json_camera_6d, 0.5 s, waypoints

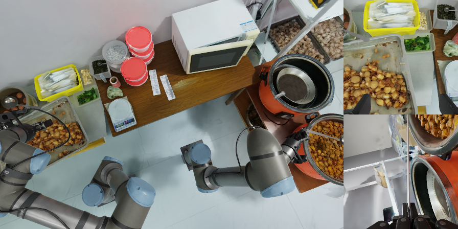R 732 85 999, 74 -58 34, -26 21 94, 4. L -604 46 835, -16 -21 97, 94 -34 8, 88. Camera 1242, 0 -27 -96
{"right": {"position": [0.732, 0.085, 0.999], "rotation": [0.618, 0.786, -0.002, -0.264, 0.210, 0.941], "gripper": 0.004}, "left": {"position": [-0.604, 0.046, 0.835], "rotation": [-0.307, -0.919, -0.249, 0.939, -0.335, 0.082], "gripper": 0.088}}

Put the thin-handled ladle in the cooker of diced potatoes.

{"right": {"position": [0.785, 0.093, 1.111], "rotation": [0.440, 0.897, -0.042, -0.236, 0.161, 0.958], "gripper": 0.000}, "left": {"position": [-0.604, 0.046, 0.835], "rotation": [-0.307, -0.919, -0.249, 0.939, -0.335, 0.082], "gripper": 0.088}}
